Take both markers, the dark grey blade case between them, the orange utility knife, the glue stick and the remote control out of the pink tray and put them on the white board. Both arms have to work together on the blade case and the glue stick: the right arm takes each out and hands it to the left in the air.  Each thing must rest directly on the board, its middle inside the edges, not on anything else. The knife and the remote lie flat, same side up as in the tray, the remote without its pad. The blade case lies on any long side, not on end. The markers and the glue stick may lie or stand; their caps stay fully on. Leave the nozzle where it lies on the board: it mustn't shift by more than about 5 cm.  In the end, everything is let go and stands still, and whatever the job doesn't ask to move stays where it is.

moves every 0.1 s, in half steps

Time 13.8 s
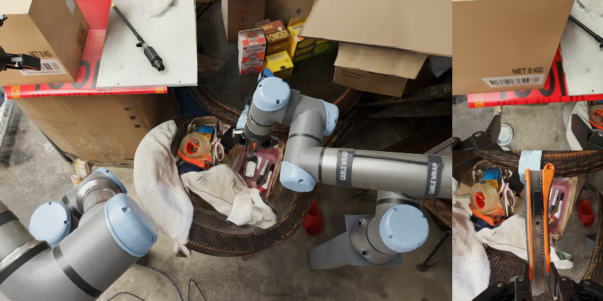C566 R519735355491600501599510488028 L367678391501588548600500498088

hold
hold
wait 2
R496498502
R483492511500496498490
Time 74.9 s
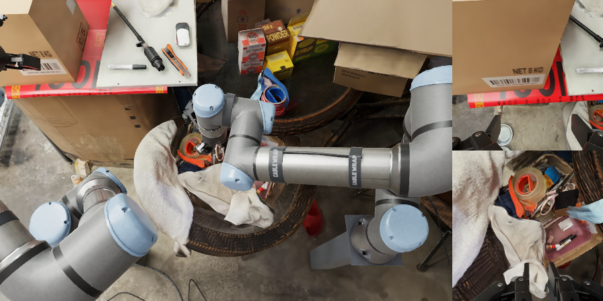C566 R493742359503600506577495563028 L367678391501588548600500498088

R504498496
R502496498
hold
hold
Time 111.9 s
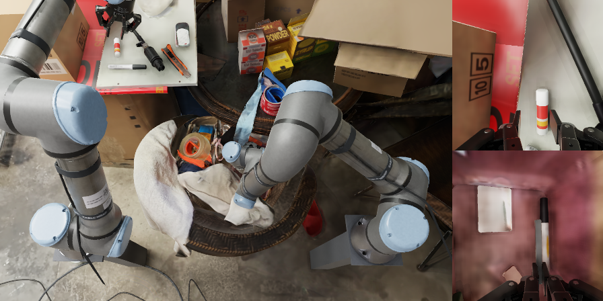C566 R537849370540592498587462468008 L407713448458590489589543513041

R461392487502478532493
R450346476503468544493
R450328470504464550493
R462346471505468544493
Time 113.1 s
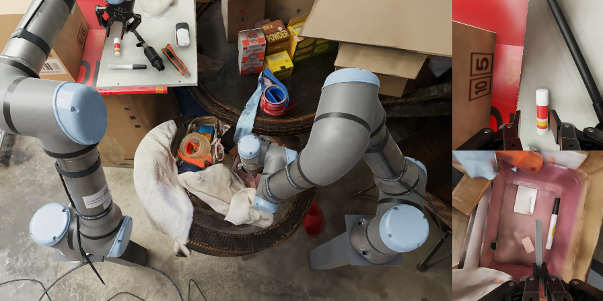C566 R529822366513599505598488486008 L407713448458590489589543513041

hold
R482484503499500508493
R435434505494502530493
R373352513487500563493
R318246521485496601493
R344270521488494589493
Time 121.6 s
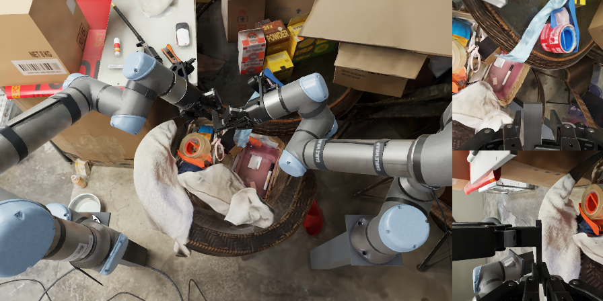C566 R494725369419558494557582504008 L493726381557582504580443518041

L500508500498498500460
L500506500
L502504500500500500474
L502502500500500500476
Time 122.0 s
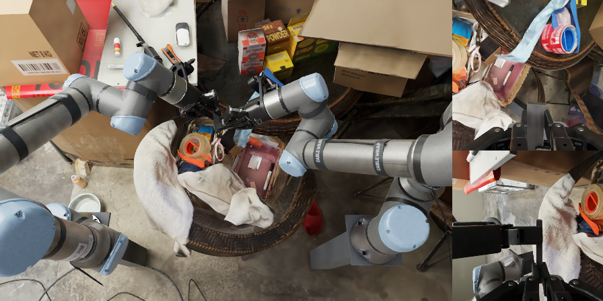C566 R494725369419558494558582504008 L493726381557582504580443518024

L502502500500500500476
L502502500500500500476
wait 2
R500498500500500500514
R500498498500500500509
R500498498500500500509
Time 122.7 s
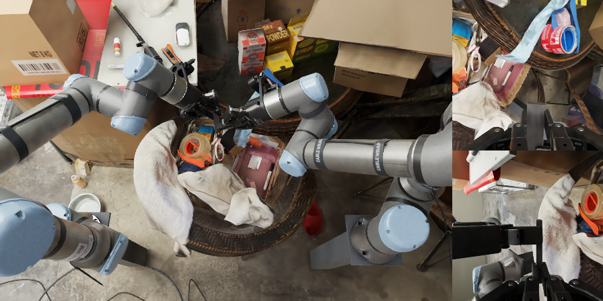C566 R494725369419558494558582504011 L493726381557582505580443518024

R500498500500500500509
R510492501
R520486501
R528480502
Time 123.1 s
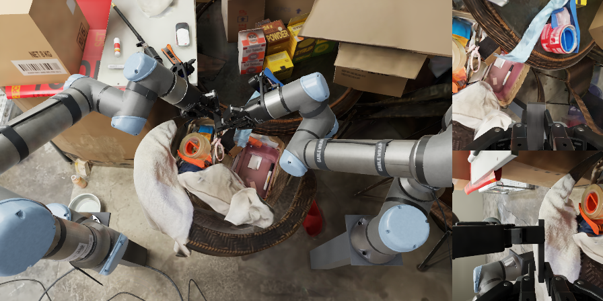C566 R495724369419558494558582504017 L493727381557582504580443518024

R536478503
R538476503
R534480502
R526486502
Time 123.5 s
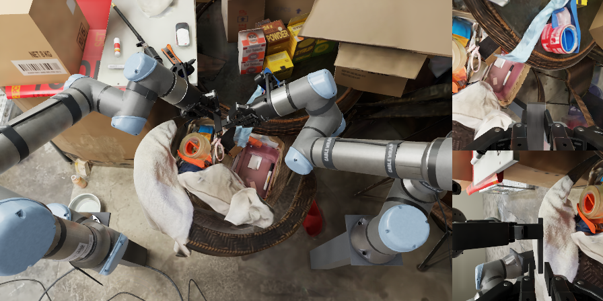C566 R499721369419558494558582504017 L493727381557582504580443518024

R516492501
R510496501
R506498500
hold
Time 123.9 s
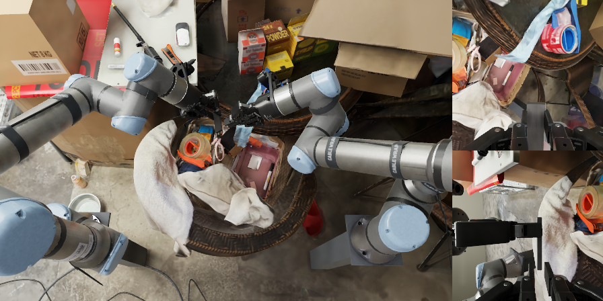C566 R501720370419558494558582504017 L493727381557582504580443518024

hold
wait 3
L497496512
L491486545502498504490
L477472597503494510490
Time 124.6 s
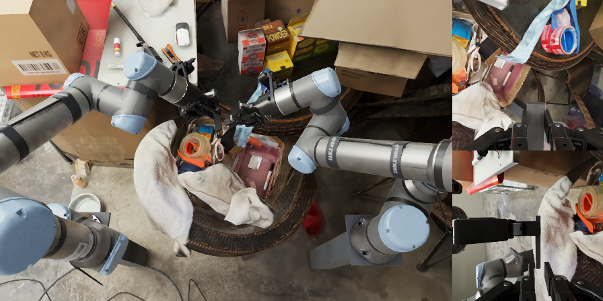C566 R501720370419558494558582504017 L493726382557582505580444518024

L459456655505490518490
L435440708504486524490
L408426748506482530490
L422440699504486524490
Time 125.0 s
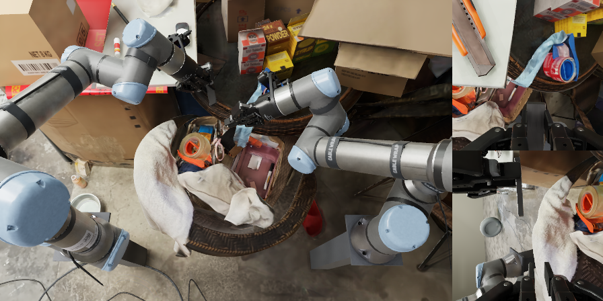C566 R501720369419558494558582504017 L486719405549587509584451522024

L401434711504486528490
L380430714502486530490
L402444669502488524490
L381440676500488526490
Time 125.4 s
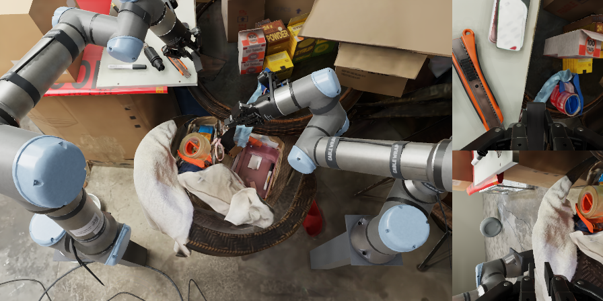C566 R501720369419558494558582504017 L474711429538592513588460526024

L372440669500488526490
L362440665498488526490
L367446647498490524490
L392458613499492520490
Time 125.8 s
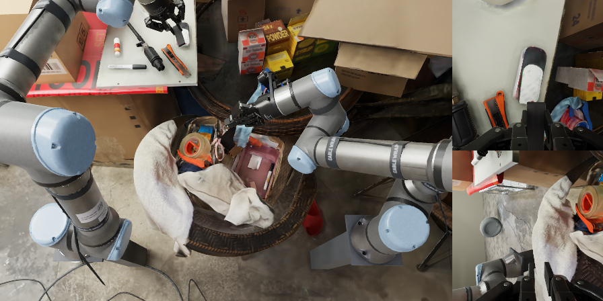C566 R501720369419558494558582504017 L459704449527595514590470530024

L427474573499494514490
L455486543499496508490
L476494522
L487498511
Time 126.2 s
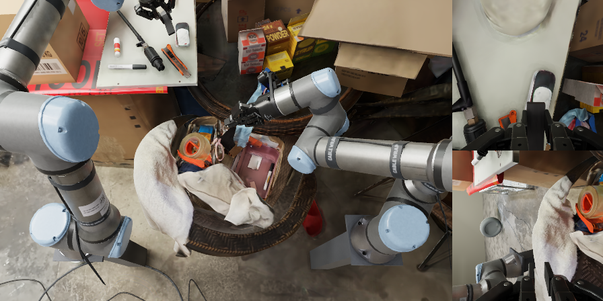C566 R501720370419558494558582504017 L452702455523596515591474532024

L494500506
L496502502
hold
hold
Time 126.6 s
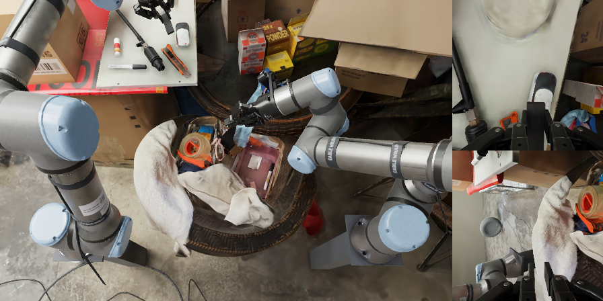C566 R501720370419558494558582504017 L452701456523596515591474532024

hold
L481526515493500510490
L439578546478500527490
L395626569465502544490
L383636572461504547490
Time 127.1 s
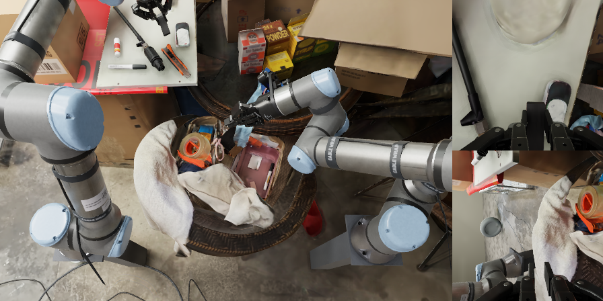C566 R501720370419558494558582504017 L446709460514599507593485534024

L404608555469504538490
L435572533478504525490
L465538518489502513490
L483518509493502508490
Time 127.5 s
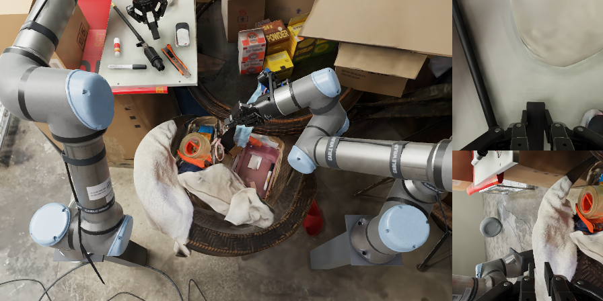C566 R501720370419558494558582504017 L436720465501600497594500533024

L494508504
L498502502
hold
hold
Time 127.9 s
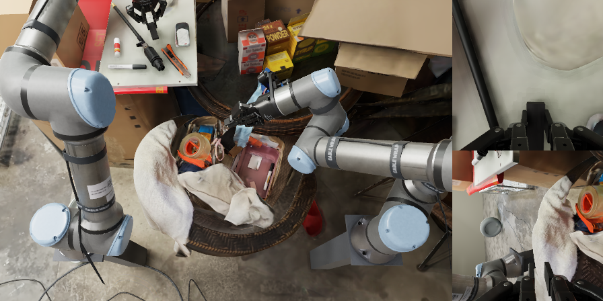C566 R501720370419558494558582504017 L435721466499600495594502533024

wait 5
L500510500
L500522500
L500522500
L498522500
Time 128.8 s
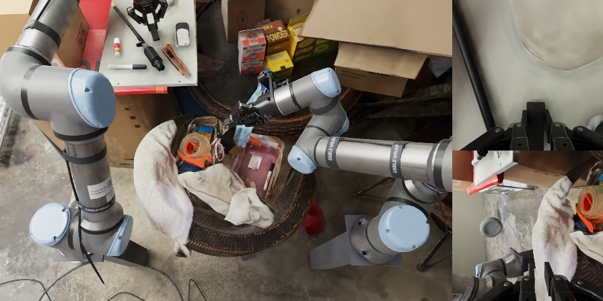C566 R501720370419558494558582504017 L436723466500600496595502533024

L498520500
L498516500
L498514500
L498510500
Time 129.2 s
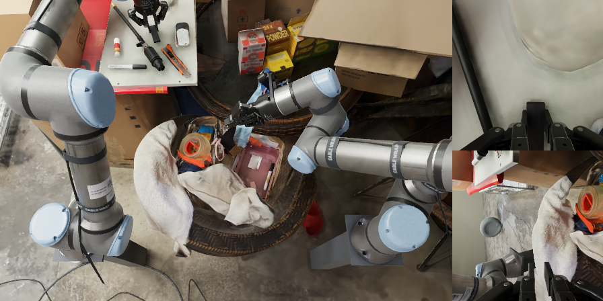C566 R501720370419558494558582504017 L436724466500600496595502533024

L498506500
L498504500500500500514
L498502500500500500512
L498502500500500500512
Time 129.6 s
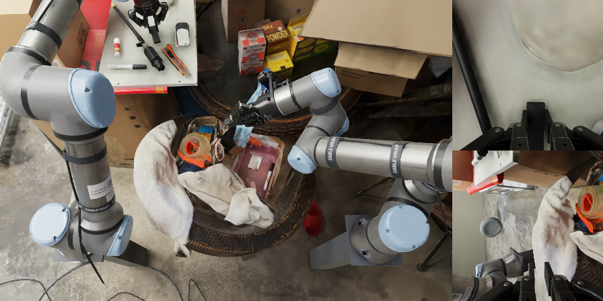C566 R501720370419558494558582504017 L436725466500600496595502533026

L498500500500500500512
L498492500500500500507
L500482500
L500472500
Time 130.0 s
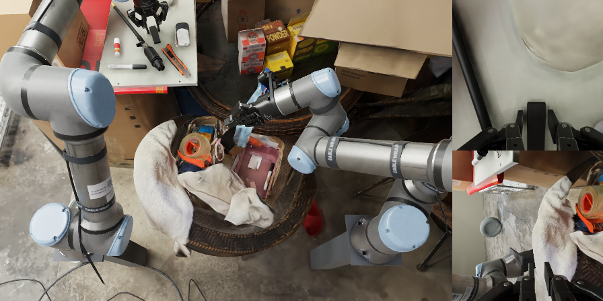C566 R501720370419558494558582504017 L435725466500600495595502533035

L500464502
L500456502
L500452502
L502448500
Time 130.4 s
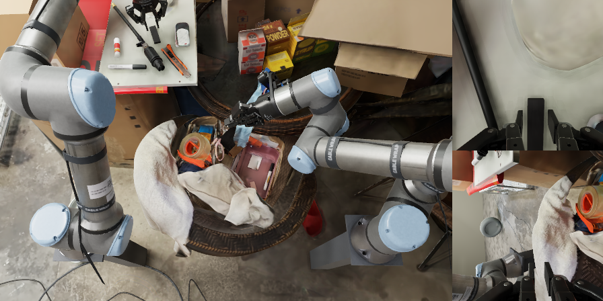C566 R501720370419558494558582504017 L435721466500600495595502533035

L502450500
L502460500
L502472500
L502482500
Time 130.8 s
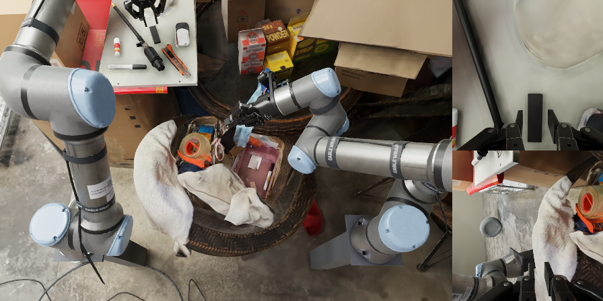C566 R501720370419558494558582504017 L435716466500600495595502533035

L500488500
L500492500
L500494500
L502494500
L502494500
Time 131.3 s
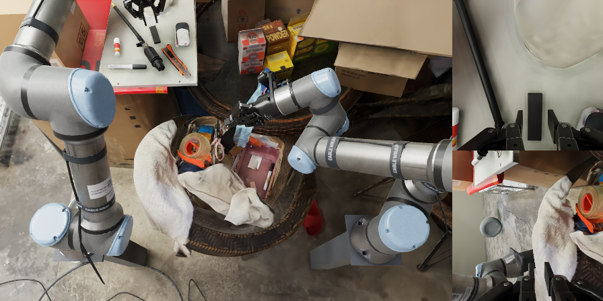C566 R501720370419558494558582504017 L435716466500600495595502533035

L502496500
hold
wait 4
L490488493502500500500
L466452475506500500500
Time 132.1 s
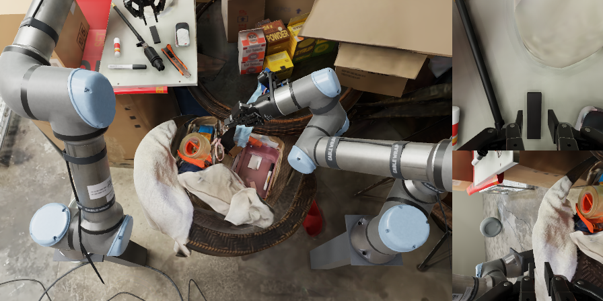C566 R501720370419558494558582504017 L436714466500600496595502533035

L432404447512500501500
L396358412520500503500
L370324376524500506500
L393358394520500505500
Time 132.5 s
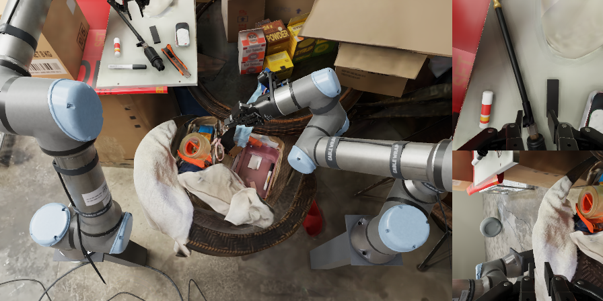C566 R501720370419558494558582504017 L425699457499600503595500533035

L389356374522500508500
L393368366522500508500
L399380364522500508500
L418404384518500507500
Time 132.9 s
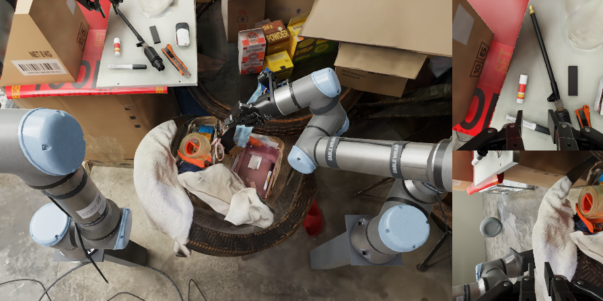C566 R501720370419558494558582504017 L413682442496599512595500533035

L444438418512500505500
L466466449506500502500
L480484472
L489494487
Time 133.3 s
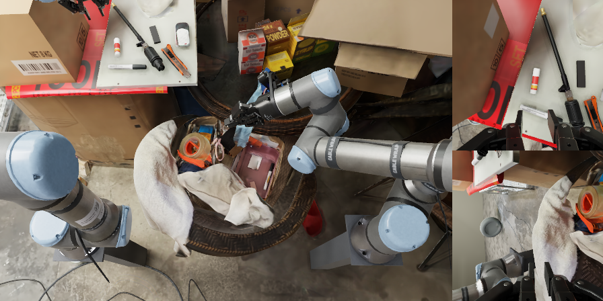C566 R501720370419558494558582504017 L407676434495599516595500533035

L494500494
L496502498
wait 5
R498526500496500496500
R494594500487504479500
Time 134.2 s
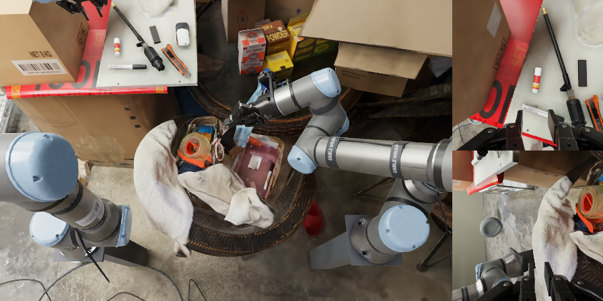C566 R501721370419558494558581504017 L407676433495599516595500533035

R496694494473508454500
R511802481459514427500
R513766481465512435500
R545824461460516417500
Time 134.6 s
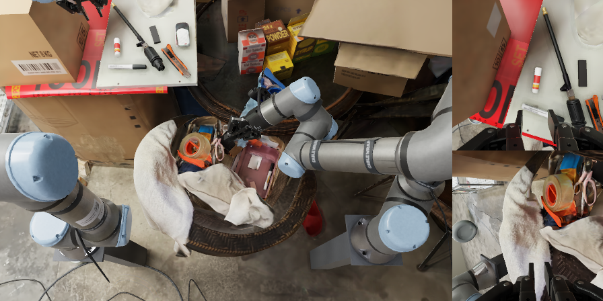C566 R501749368434574488575565491017 L407676433495599516595500533035

R542744467470512438500
R580794446468514419500
R567722457476510438500
R605764437473512422500
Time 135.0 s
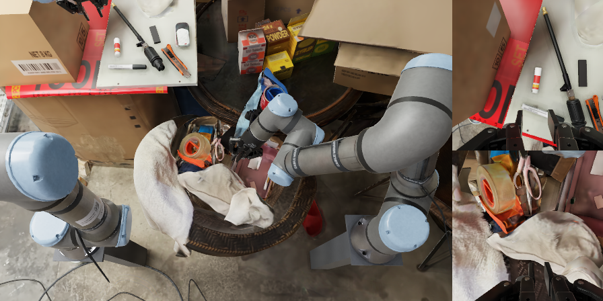C566 R508781363458588480590539479017 L407676433495599516595500533035

R586696450480508440500
R617718436479508428500
R631708433481508428500
R623678441484506437500
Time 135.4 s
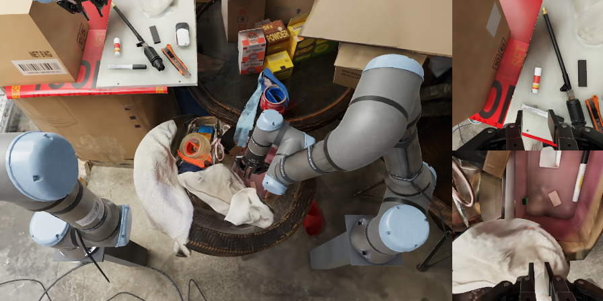C566 R521808356483595473596510474017 L407676433495599516595500533035

R593626457489504453500
R560576472494502472500
R531540484497500484500
R515520493499500492500
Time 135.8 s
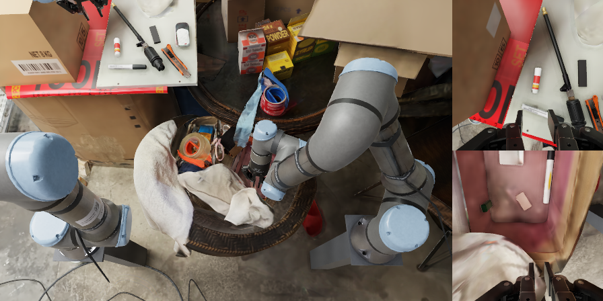C566 R530819352497595470596494472017 L407676433495599516595500533035

R506510496
R502506498
hold
hold
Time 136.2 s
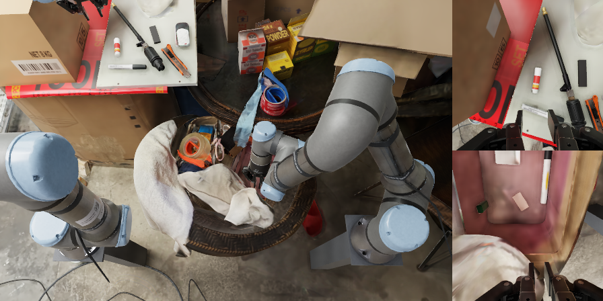C566 R531820351499595469596492472017 L407676433495599516595500533035

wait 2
R501518510503502492500
R511568537508504474500
R525628566516506449500
R544678591523508429500
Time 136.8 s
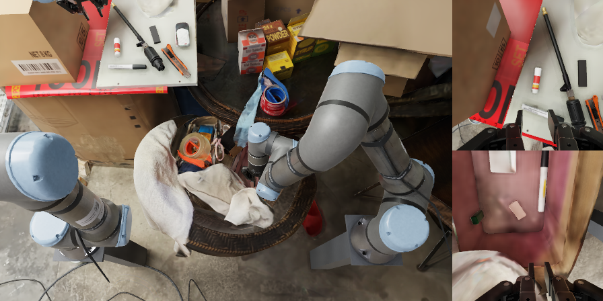C566 R532828355508596472594484471017 L407676433495599516595500533035

R555694600528506422500
R554670588527504432500
R542620561520502451500
R527572538512500469500
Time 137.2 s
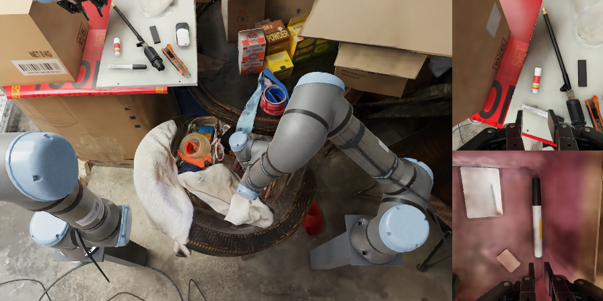C566 R538848366534592482586461466017 L407676433495599516595500533035

R517538519507500484500
R507518509503500492500
R504508504
hold
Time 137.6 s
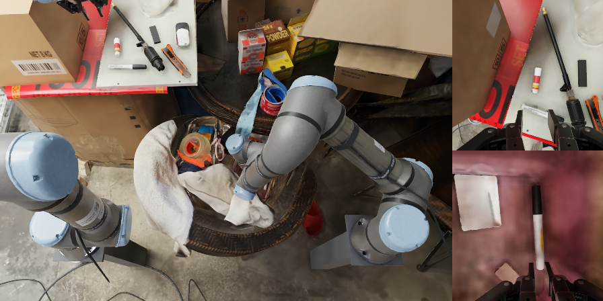C566 R539851367539591483584458465017 L407676433495599516595500533035

hold
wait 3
R508508503500498498500
R514516505498498496500
R519526509497498492500
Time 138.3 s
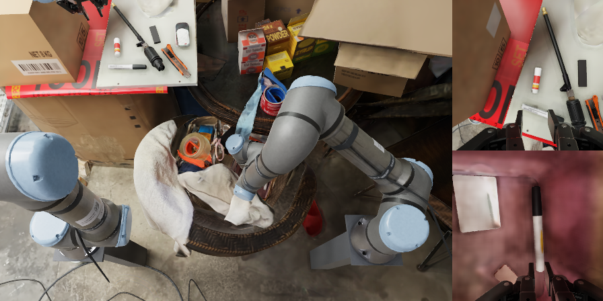C566 R540852368540590483583457465017 L407676433495599516595500533035

R521530512497496492500
R523532512497496490500
R517526509497498492500
R516526505498498494500
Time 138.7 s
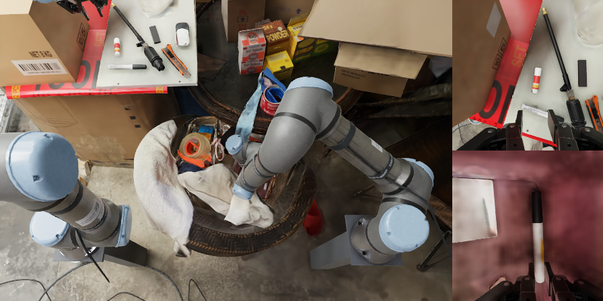C566 R542856369543588483582453467017 L407676433495599516595500533035

R512526503
R508520501
R506518500
R504516500
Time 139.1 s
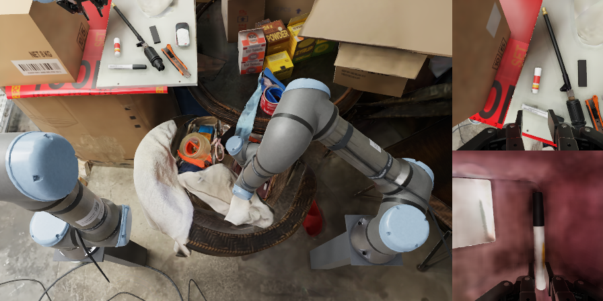C566 R543858369545588482581452467017 L407676433495599516595500533035

R502514500
R502512500
R500510500
R500506500
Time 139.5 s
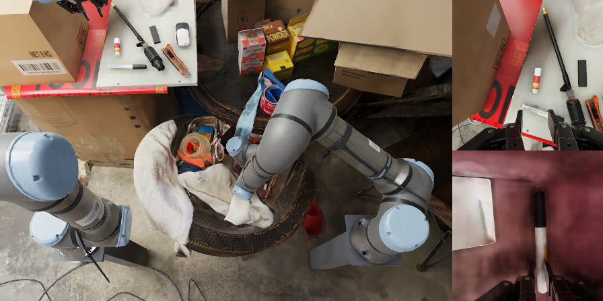C566 R544860369545588482581452467017 L407676433495599516595500533035

R496504502
R492504503
R488502503
R484502505
